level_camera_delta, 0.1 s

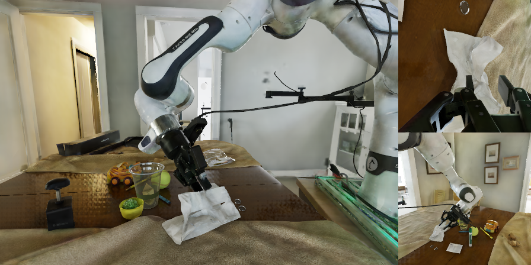R 10 218 456, 54 68 -49, 41 -72 -55, 37. Camera 294, 0 16 99, 100 0 0

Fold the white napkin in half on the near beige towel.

R494479510524499519504
